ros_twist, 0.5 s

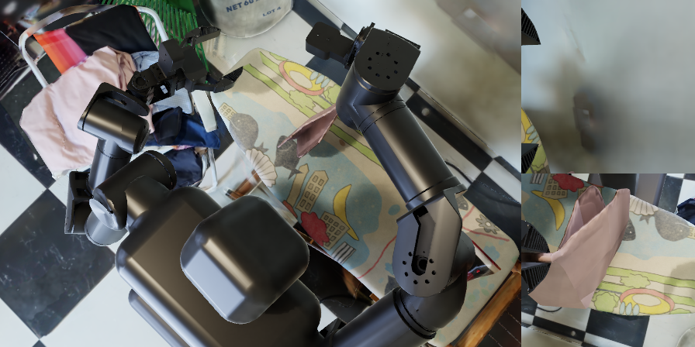R 430 55 267, -7 -2 -100, 97 24 -7, 9. L 372 335 193, 93 -26 -24, -28 -96 -4, 94. Camera 77 -18 1221, 12 11 -99, 69 -73 0

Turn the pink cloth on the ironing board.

right_twist: {linear: {x: 0.013, y: -0.040, z: -0.026}, angular: {x: 0.01, y: 0.01, z: 0.00}}
right_gripper: {position: 0.000}
left_twist: {linear: {x: 0.000, y: 0.000, z: 0.000}, angular: {x: 0.00, y: 0.00, z: 0.00}}
left_gripper: {position: 0.094}
